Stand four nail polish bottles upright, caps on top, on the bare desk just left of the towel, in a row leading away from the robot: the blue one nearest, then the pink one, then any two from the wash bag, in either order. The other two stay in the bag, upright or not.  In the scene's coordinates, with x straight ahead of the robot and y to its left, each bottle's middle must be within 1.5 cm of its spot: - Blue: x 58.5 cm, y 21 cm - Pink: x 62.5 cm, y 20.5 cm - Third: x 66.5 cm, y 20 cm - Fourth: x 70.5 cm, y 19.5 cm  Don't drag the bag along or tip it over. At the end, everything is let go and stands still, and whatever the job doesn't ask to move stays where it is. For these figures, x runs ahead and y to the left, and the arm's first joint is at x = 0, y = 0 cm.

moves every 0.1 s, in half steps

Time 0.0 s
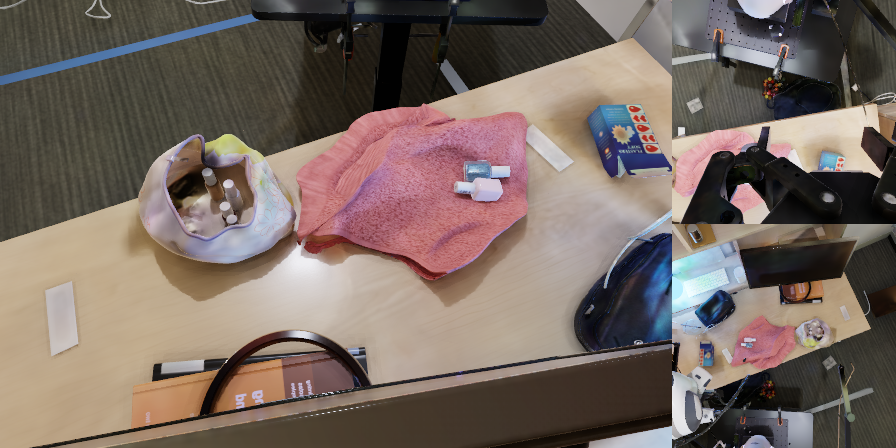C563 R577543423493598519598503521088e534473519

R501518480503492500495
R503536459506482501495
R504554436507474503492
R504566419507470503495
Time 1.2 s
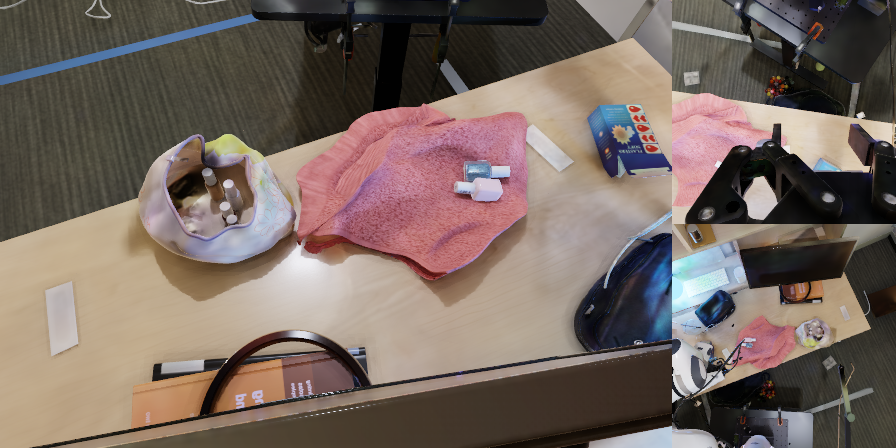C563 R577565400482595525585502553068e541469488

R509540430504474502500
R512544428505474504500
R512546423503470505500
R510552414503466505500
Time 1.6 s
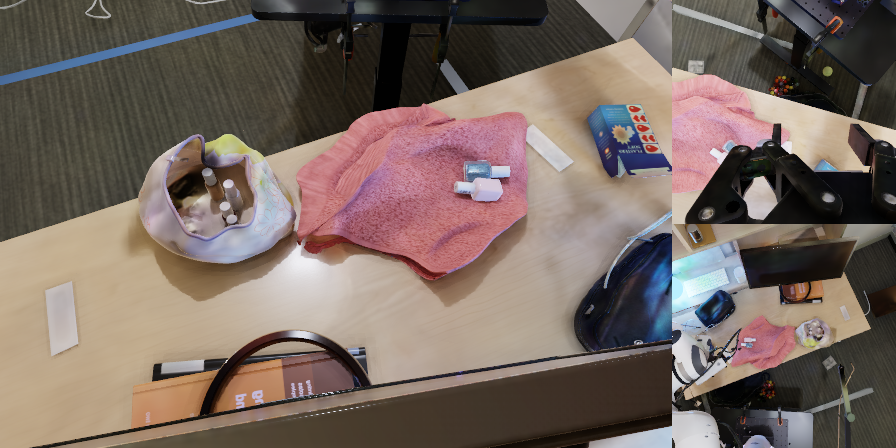C563 R577572391478594526577501564068e543471477

R512540430502474503500
R512544428503474505491
R511548421503472505491
R511552411502468506493
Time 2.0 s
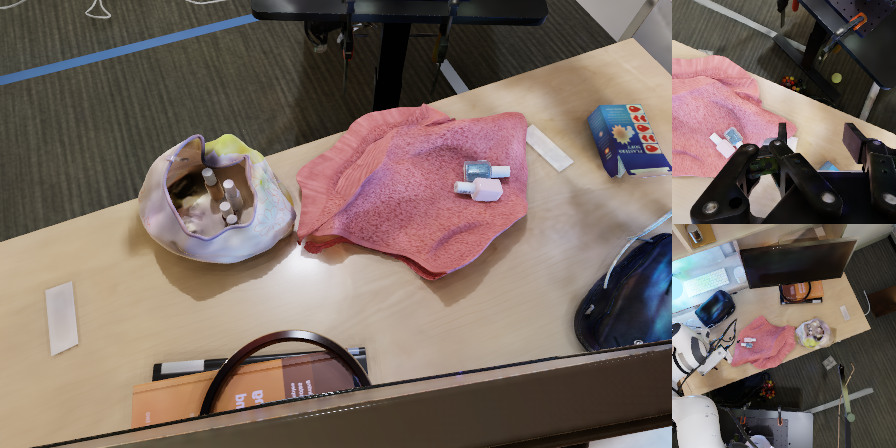C563 R578580383472593525568501573059e545474466

R512542428501476504500
R513546425503474505495
R513548422503472505495
R512554413502468506495
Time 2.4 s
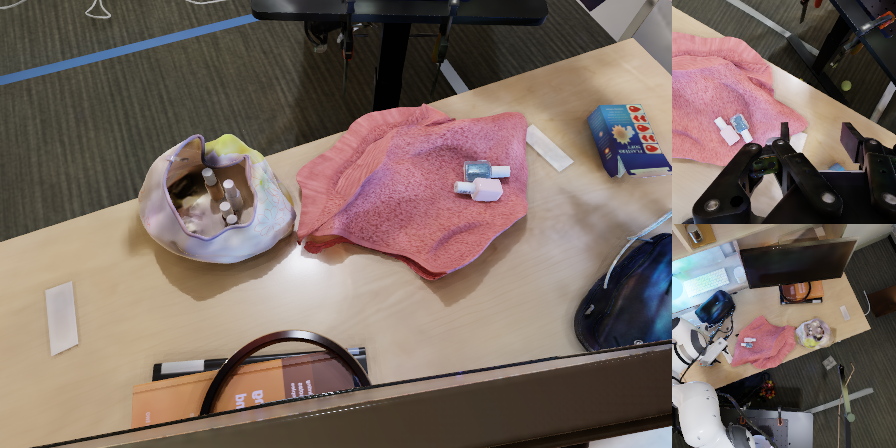C563 R578587374467591523559501581054e548479456

R512542428501474504500
R511550429502474506495
R508554425502472506495
R507560417502468506500
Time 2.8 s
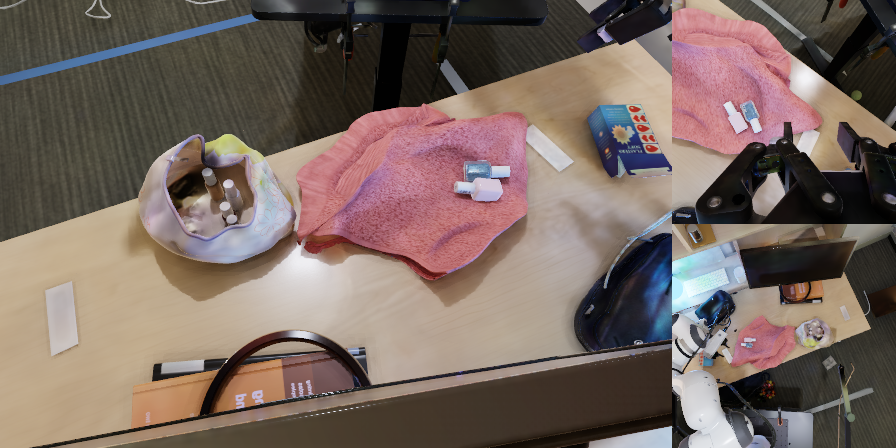C563 R578595366461590521548500588049e550485447

R507548431501476504500
R506554432501474504500
R501560433502472506500
R500570427500468507500
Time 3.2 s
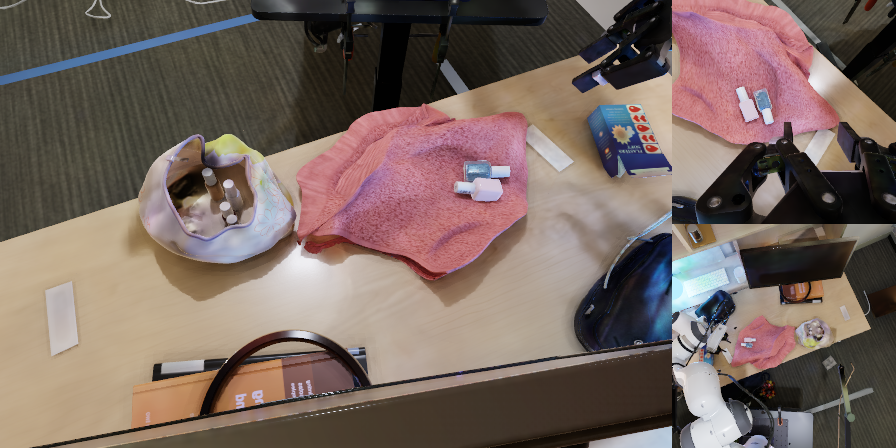C563 R578604358456588517537500593049e553491440

R500554441499476506500
R496560446499476506491
R494558450499476506491
R492556454499474506493
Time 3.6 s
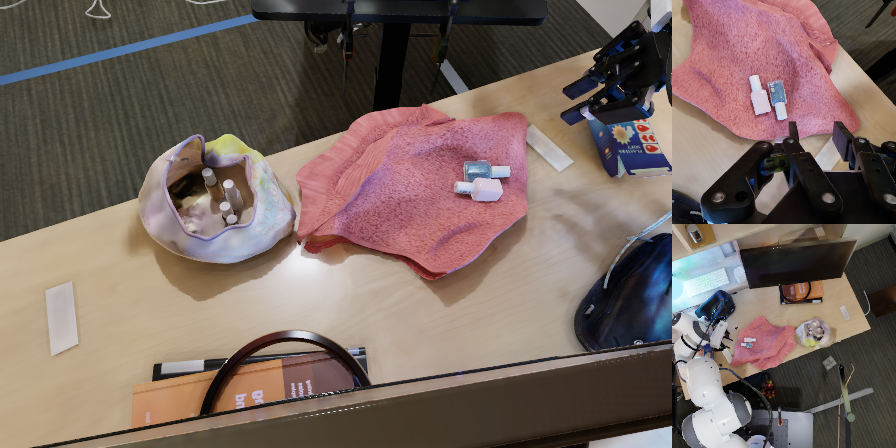C563 R577614353452587514526499597040e555497434

R493552459499476506500
R496534466498482504500
R496526471498486504495
R496520473497486502495
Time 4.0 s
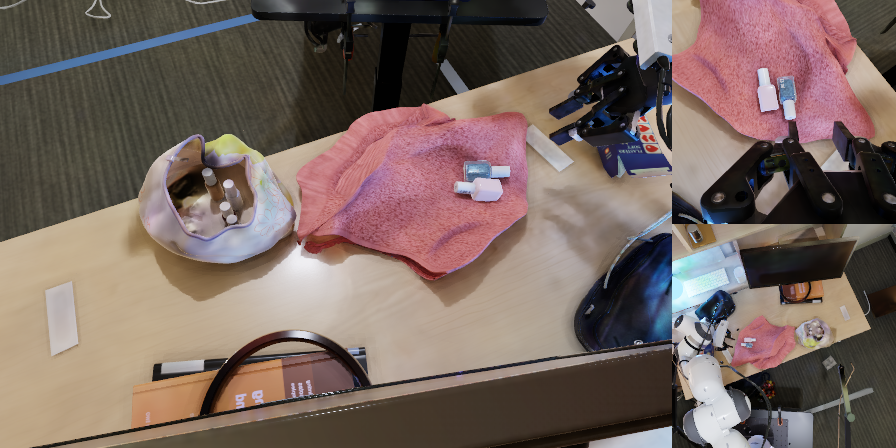C563 R576621351450586511519498598038e556501432

R494518475495486503500
R495518476495488503500
R494518482497488502500
R496518483497490502500
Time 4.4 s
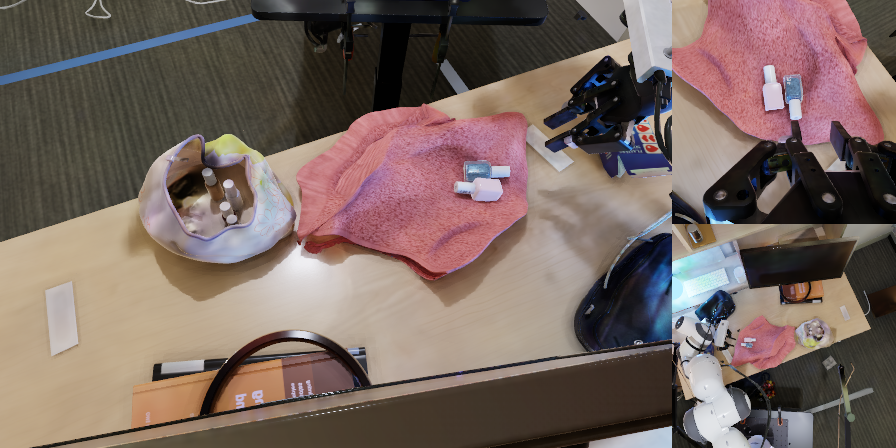C563 R575624350449585509515499599035e556502431

R494518485497490502500
R494516485497490502500
R495510486497490502500
R496504488497492502500
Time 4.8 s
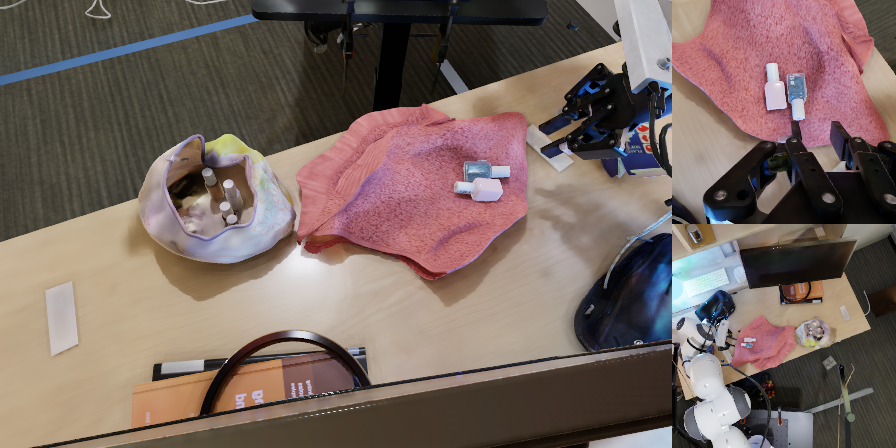C563 R575626349448585508512498599035e556504430

R498500487497494502500
R499498488496494501500
R498496487496494501500
R498498487496496501500
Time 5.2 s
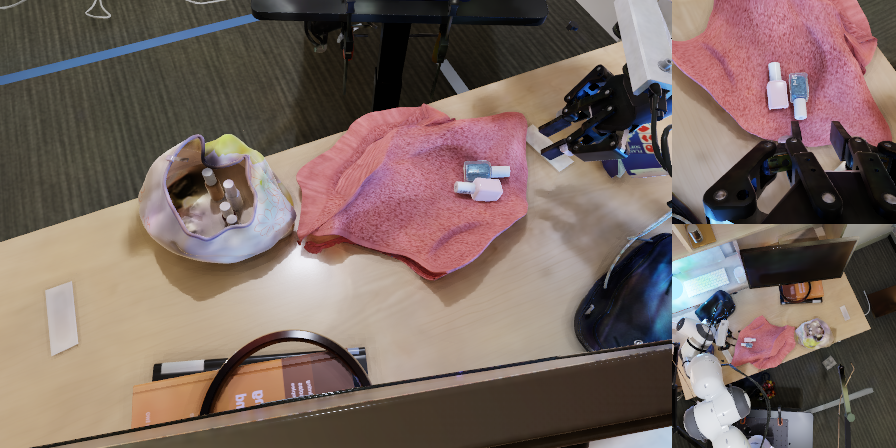C563 R575626349447585506511499599035e557504430

R497498492
R498498497
R499496498
hold
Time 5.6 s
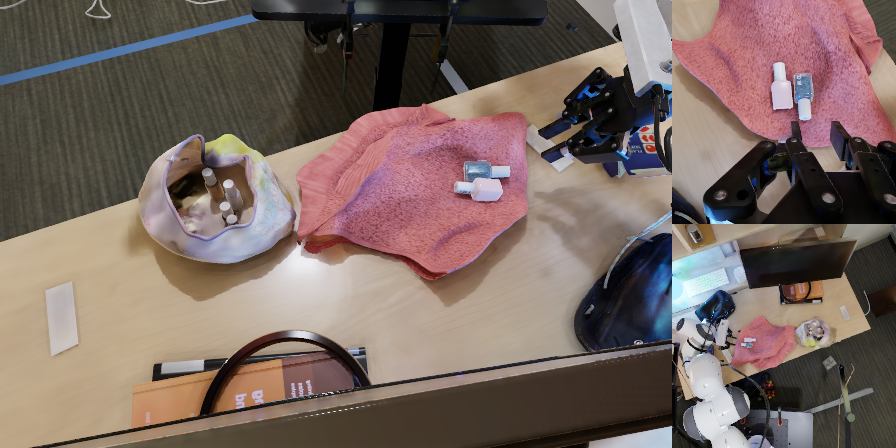C563 R575626348447585505510500599035e557504430

hold
hold
hold
hold
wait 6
